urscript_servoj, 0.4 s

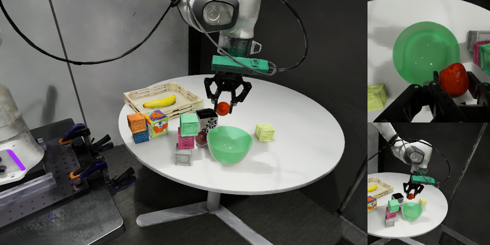R joints -22 27 -2 -106 0 127 -72, 568 -254 191, -7 2 -100, -75 66 7, 44. Camera 119 -682 521, 49 69 -53, 82 -57 0
servoj([-0.3915, 0.4635, -0.0274, -1.8447, -0.0026, 2.2232, -1.2557])
rq_move(129)

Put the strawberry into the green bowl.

servoj([-0.4481, 0.5869, -0.0188, -1.8314, 0.0054, 2.4024, -1.3826])
rq_move(246)
